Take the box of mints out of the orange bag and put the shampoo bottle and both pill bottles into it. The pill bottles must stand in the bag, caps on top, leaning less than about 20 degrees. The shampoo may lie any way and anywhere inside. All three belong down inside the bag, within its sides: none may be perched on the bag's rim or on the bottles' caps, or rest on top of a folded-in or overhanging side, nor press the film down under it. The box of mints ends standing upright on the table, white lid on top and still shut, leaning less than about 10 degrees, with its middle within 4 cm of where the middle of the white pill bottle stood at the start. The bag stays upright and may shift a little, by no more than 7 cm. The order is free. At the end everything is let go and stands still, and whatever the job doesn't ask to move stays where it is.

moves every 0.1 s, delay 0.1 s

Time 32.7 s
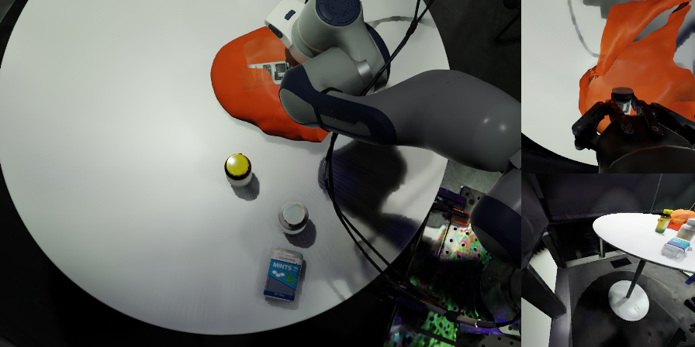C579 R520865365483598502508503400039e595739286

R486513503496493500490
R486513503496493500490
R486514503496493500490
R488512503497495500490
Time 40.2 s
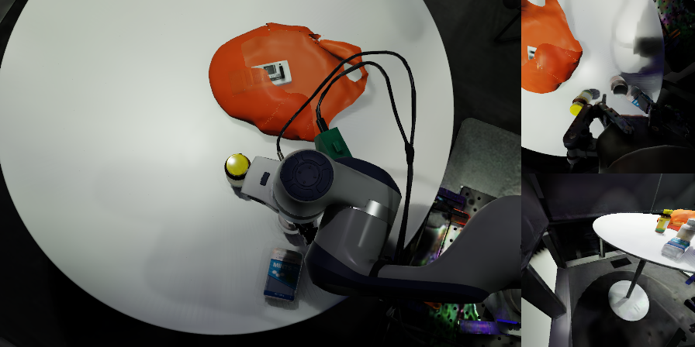C579 R520841295499600500539501408074e622726255

R504499499
R502499499
hold
hold
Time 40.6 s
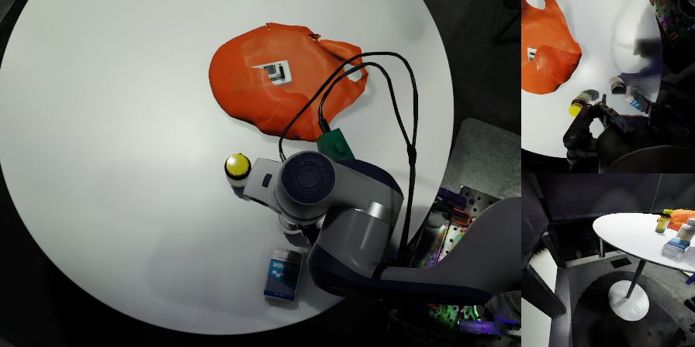C579 R521841294500600501539501408074e623726255

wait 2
R498515501
R497529502
R496534503
R493536503
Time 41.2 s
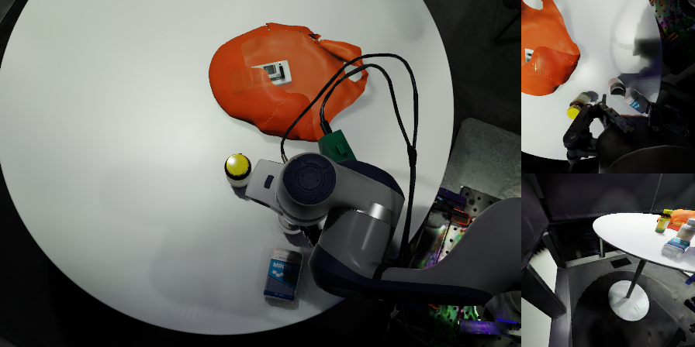C579 R522844294500600500539500408074e623726255

R491529503
R491522503
R491515503
R492510502
